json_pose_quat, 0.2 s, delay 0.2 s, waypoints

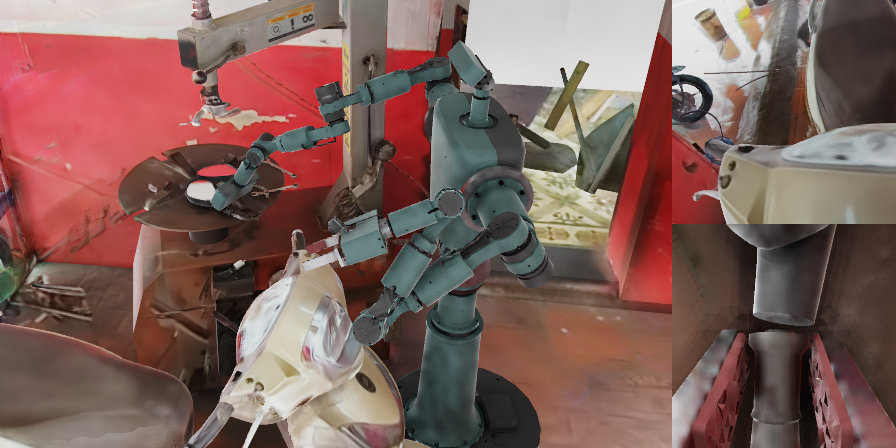R 643 -477 19, 40 -36 -84, -67 -75 0, 20. L 422 408 470, 93 0 -37, -12 -94 -31, 86. Camera 492 1561 1334, -8 -82 -56, -99 10 0
{"right": {"position": [0.643, -0.477, 0.019], "rotation": [0.099, 0.897, -0.342, 0.261], "gripper": 0.020}, "left": {"position": [0.422, 0.408, 0.470], "rotation": [0.096, -0.814, 0.141, -0.555], "gripper": 0.086}}

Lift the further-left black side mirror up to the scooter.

{"right": {"position": [0.643, -0.477, 0.025], "rotation": [0.042, 0.894, -0.361, 0.264], "gripper": 0.000}, "left": {"position": [0.422, 0.407, 0.470], "rotation": [0.096, -0.814, 0.140, -0.555]}}
